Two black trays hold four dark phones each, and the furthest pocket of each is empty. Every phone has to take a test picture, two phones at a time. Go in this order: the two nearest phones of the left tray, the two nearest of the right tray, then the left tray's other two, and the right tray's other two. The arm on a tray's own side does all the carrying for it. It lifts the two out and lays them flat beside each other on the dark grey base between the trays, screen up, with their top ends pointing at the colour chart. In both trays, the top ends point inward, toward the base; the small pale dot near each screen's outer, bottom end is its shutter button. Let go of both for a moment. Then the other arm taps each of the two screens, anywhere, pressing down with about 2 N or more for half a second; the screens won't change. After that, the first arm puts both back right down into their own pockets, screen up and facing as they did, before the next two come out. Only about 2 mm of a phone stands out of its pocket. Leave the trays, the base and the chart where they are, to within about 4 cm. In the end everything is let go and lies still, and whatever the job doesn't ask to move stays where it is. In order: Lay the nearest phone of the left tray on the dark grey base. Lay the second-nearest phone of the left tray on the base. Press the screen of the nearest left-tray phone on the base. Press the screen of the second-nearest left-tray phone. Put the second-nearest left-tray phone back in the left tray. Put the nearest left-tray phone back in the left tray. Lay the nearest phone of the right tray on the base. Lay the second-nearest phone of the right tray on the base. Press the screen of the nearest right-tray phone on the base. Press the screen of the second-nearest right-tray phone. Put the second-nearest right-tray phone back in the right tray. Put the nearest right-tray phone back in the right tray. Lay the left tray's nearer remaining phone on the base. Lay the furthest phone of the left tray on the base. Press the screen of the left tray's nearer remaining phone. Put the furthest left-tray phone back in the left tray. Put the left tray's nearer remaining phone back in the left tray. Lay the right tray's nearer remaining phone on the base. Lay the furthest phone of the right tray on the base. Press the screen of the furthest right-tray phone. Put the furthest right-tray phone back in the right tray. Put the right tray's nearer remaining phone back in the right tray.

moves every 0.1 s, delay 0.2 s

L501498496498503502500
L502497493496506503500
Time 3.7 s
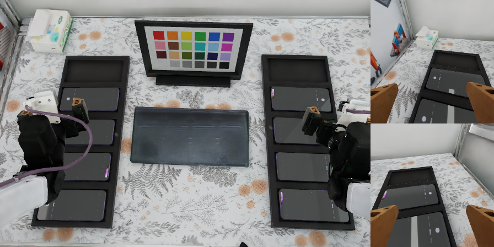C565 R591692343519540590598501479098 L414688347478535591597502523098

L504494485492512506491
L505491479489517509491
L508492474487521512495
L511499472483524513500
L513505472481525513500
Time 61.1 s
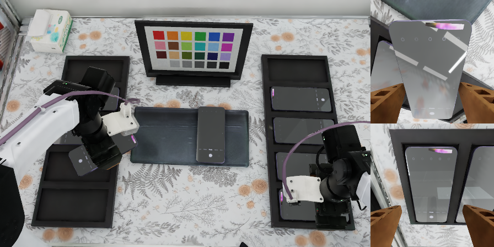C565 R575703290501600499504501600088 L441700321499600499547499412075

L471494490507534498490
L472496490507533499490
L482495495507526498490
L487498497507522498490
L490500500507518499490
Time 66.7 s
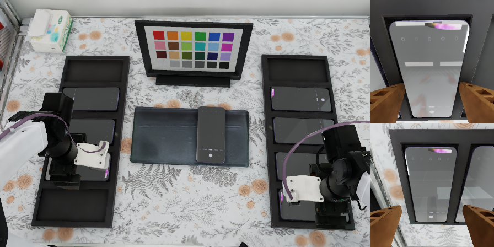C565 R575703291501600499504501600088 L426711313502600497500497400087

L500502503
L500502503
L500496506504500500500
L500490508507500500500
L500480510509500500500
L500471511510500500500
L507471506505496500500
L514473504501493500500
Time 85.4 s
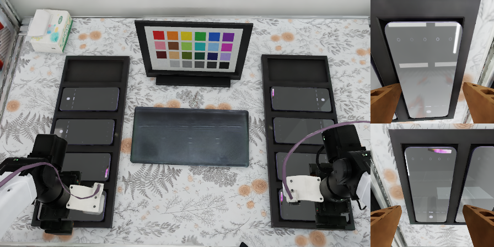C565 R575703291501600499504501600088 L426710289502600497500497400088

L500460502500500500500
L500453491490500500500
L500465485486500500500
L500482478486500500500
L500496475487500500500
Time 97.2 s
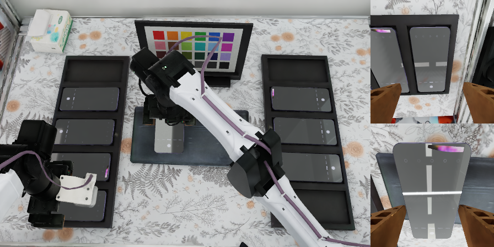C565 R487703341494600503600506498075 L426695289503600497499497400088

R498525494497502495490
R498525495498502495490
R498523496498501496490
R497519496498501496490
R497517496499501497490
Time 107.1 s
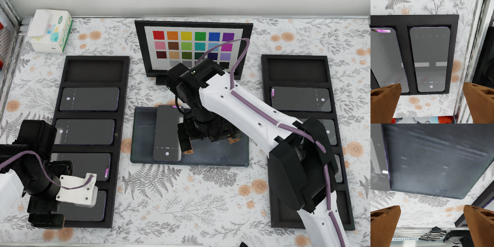C565 R517699322513598484596492526090 L426695289503600497499497400088

R503504527516480512500
R506503529516479512500
R509503529516477512500
R505505528515480512500
R509503529516479511500
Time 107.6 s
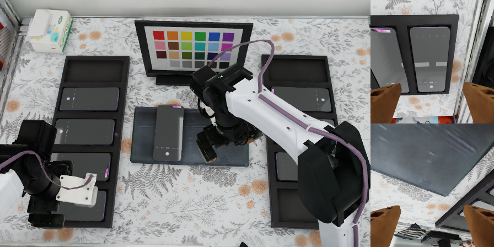C565 R528699319511598486588497547090 L426695289503600497499497400088

R511503529516476511500
R507504528516479510500
R511503528516478510500
R514504528516476510500
R510505528516480510500
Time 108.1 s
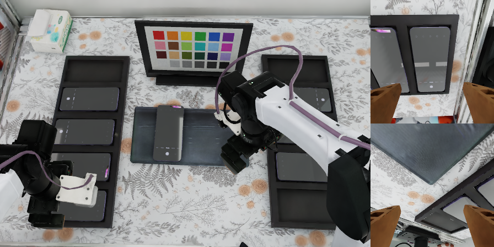C565 R540698316511599487575501566090 L426695289503600497499497400088

R513504529516478509500
R515505529517476509500
R511506529516479508500
R516504529516478508500
R518504530517475508500
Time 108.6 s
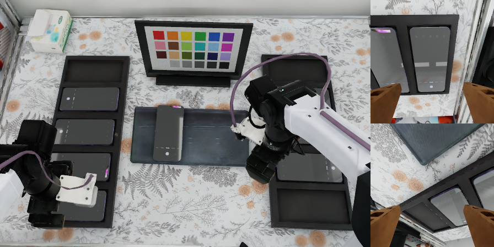C565 R553698312509599487558505581090 L426695289503600497499497400088

R515505530516479507500
R518505529516477507500
R520507529517475506500
R517508528516479506500
R520508529517477505500
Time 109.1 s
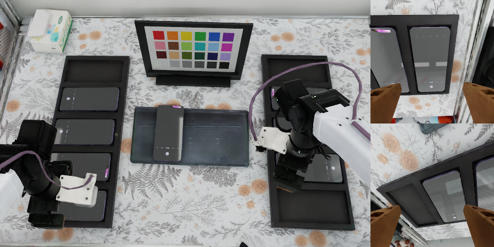C565 R564698309508599489537507593090 L426695289503600497499497400088

R521508532517476505500
R520509531517478505500
R517511532517480504500
R513513533518482503500
R508512535517486503500
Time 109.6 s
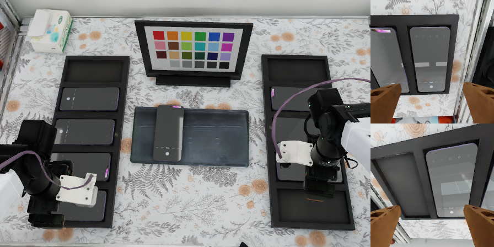C565 R575700305506599490516509598090 L426695289503600497499497400088

R503513537517490503500
R498514539518494502500
R497517538517496502500
R497517537517498502500
R497515538517498502500
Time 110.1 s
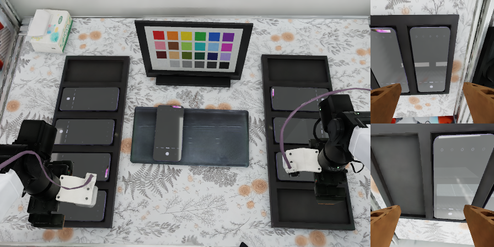C565 R578704304505599491505508600090 L426695289503600497499497400088

R497516537516499502500
R497517537515499502500
R497517536515499502500
R497515535514499502500
R497513534514499502500
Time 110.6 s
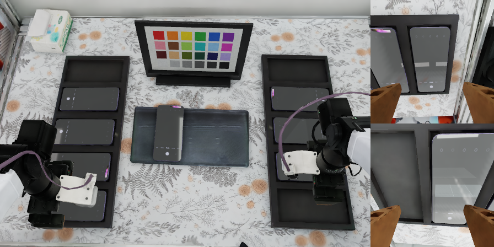C565 R578706305505600494504506600090 L426695289503600497499497400088

R497511534514500502500
R497511534513500502500
R497511533513500502500
R497509533513500502500
R497505532514500502500
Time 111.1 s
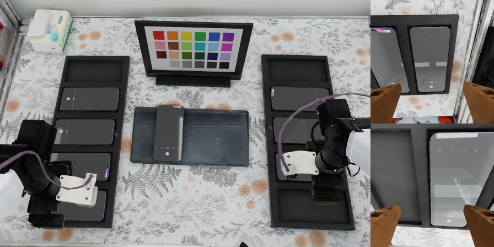C565 R578708306505600494504506600090 L426695289503600497499497400088

R497502530513500502500
R497500527512500502500
R498500522510500502500
R498499518508500501500
R499500513506500501500
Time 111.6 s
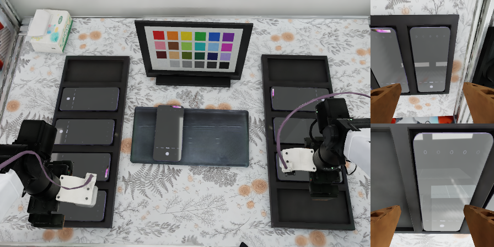C565 R577710310504600501504499600090 L426695289503600497499497400088

R499500508504500500500
R499500504
hold
hold
hold
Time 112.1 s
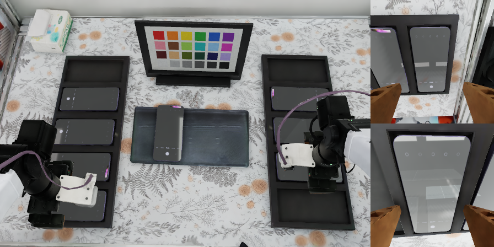C565 R577710314504600507504493600090 L426695289503600497499497400088

hold
R498499500497500501500
R496499502495500503500
R495498503494500503500
R495495504496499503500
R496494503498499503500
R497494502
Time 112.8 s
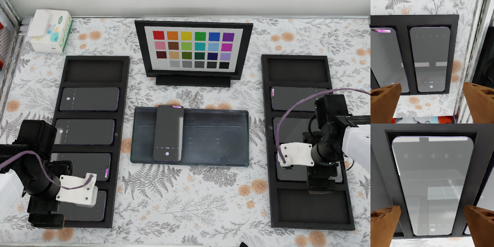C565 R576711314502600502504498600090 L426695289503600497499497400088

R498494502
R499494502
R499495501
R500498498
R500500496
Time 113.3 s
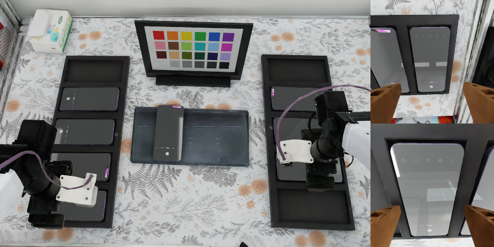C565 R575709315500600503503497600091 L426695289503600497499497400088

R501500498
hold
hold
hold
hold
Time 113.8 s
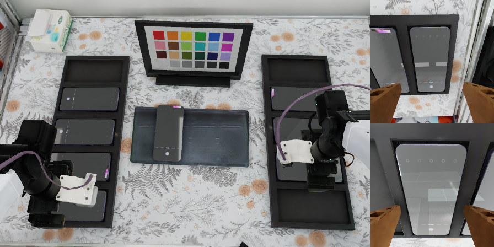C565 R576709314500600501503499600091 L426695289503600497499497400088

R500501501500501500500
R501503501
R501504500499502500500
R501504499
R500505499499501499500
R500505499
R500506499498501499500
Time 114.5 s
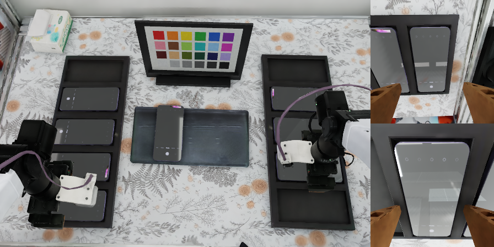C565 R576710314500600499503501600091 L426695289503600497499497400088

R500506499
R500506499498501499500
R500500500500500500500
hold
hold
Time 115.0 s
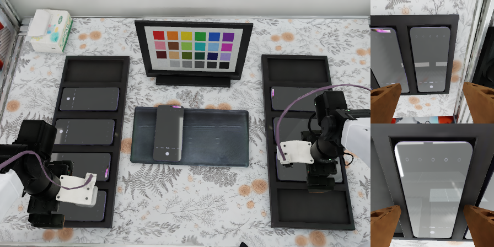C565 R576711314500600498503502600091 L426695289503600497499497400088

hold
R500500500500500500471
R500500500500500500471
R500501500500500500484
R500502496
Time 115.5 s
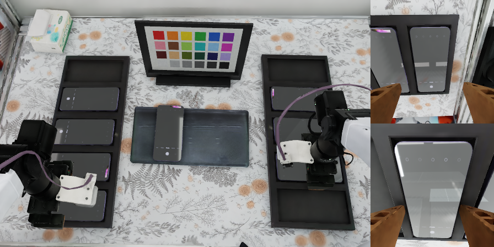C565 R576711315500600499503501600063 L426695289503600497499497400088

R500502496
R500502496
R500502496
R500502496
R500502496
R500502496
R500502496
R500501496
R500502496
R500501496
R500501496
R500501496
R500501496
R500501496
R500501496
R500501496
R500501496
R500501496499500500525
R500501496499500500525
R500501493497500500515
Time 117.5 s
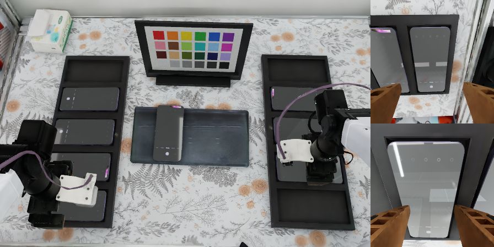C565 R576711316500600501504499600072 L426695289503600497500497400088

R500502490496500500500
R500502489495500500500
R500502489495500500500
R500499490498501500500
R500495490501501500500
R500496490
R499496492
R499495501
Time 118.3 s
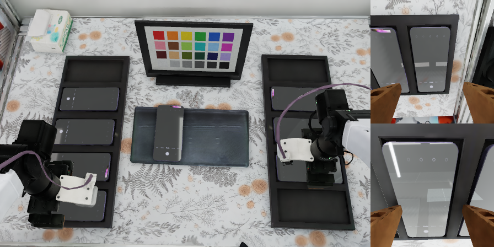C565 R576711314500600501504499600087 L426695289503600497500497400088

R499493506504501500500
R499493506504501500500
R499493506504501500500
R499493506504501500500
R500493508504501500500
R500494509505500500500
